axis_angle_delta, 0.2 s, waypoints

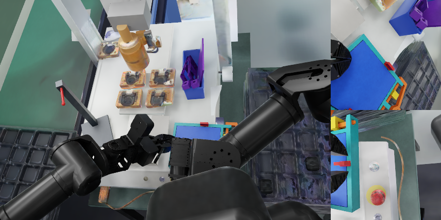R 325 -23 55, 25 -16 -95, 44 90 -4, 25. L 421 29 45, 26 -68 -68, -93 -37 1, 0. Camera -1 -9 967, 50 3 -86, -25 -95 -18

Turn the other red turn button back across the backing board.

right position: 0.6 -0.2 1.7; rotation: 0.01 0.04 1.00 6.3; gripper: 2.6
left position: -0.1 0.1 -0.4; rotation: 0.42 0.70 0.57 0.2
